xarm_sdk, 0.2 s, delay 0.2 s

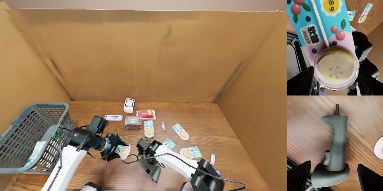R 161 -66 87, 0 0 -100, 73 -69 0, 75. L 166 90 310, 2 -67 -74, 69 -53 50, 64. Camera -45 -14 913, 71 0 -71, 1 -100 1
right.set_servo_cartesian([161.3, -66.3, 87.0, -179.8, 0.2, 46.7])
right.set_gripper_position(645)
left.set_servo_cartesian([166.3, 90.1, 310.4, 146.3, 26.6, 35.9])
left.set_gripper_position(550)

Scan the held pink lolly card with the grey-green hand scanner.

right.set_servo_cartesian([162.9, -65.9, 45.3, -179.6, 0.0, 47.7])
right.set_gripper_position(634)
left.set_servo_cartesian([166.4, 90.0, 310.2, 146.4, 26.6, 36.0])
left.set_gripper_position(496)
